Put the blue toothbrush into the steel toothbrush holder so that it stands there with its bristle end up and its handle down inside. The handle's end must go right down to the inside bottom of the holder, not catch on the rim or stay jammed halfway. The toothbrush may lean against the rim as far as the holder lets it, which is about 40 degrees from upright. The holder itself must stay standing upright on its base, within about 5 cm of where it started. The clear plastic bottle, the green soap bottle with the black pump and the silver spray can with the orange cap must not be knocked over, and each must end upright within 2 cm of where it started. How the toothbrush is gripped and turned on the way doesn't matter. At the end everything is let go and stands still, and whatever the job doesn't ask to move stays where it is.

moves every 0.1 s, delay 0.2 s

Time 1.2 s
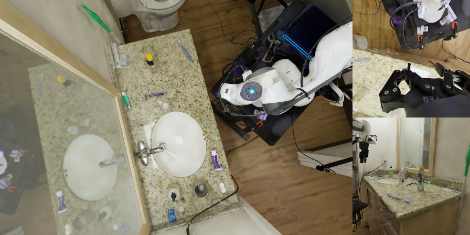C585 R570734298510599513539508408073e672640329

R446515579502528494492
R445516580502528493486
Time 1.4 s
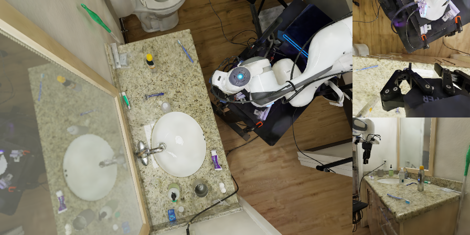C585 R563736309513598511526507404066e667638326

R445517581502529492494
R444518578500530491490
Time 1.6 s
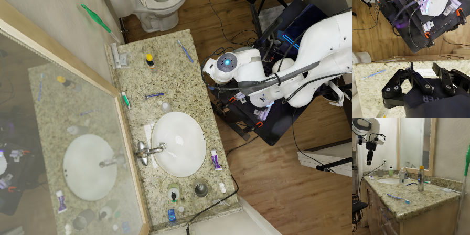C585 R557738321518598509512507401058e658635323

R444520576499532491495
R443522576498532491491
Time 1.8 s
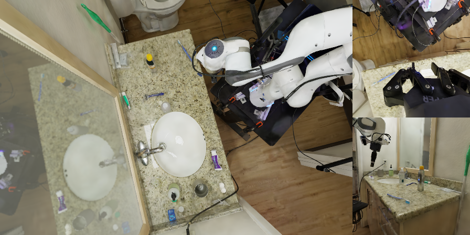C585 R550740333522597506497506400052e647634320

R444524577497532490500
R445526577496532490495
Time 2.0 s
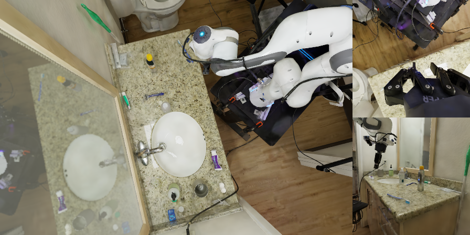C585 R543743344525597500480505402046e634634317

R445528577495532490500
R445533576493533490500
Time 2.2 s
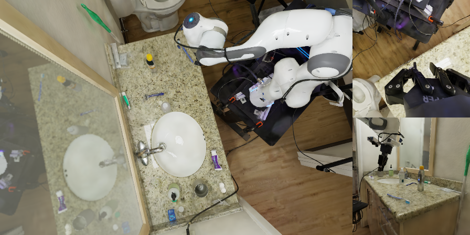C585 R536746355528596493463504407043e619638315

R445538575492533490500
R448546570491534491500
